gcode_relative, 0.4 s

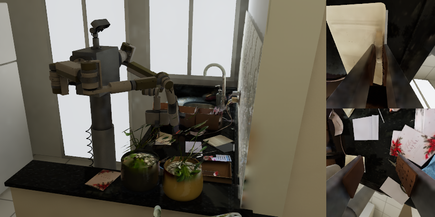R 583 -166 210, 3 40 -91, 28 -88 -38, 49. L 394 29 47, -2 8 -100, -96 -28 0, 9. Camera 1034 -1614 872, -32 88 -34, 94 34 0

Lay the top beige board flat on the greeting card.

T1 G91 G1 X0.0 Y0.0 Z0.0 A0.0 B0.0 C0.0 S50.0
T2 G91 G1 X-1.3 Y-0.2 Z-7.1 A0.0 B0.0 C0.0 S0.0
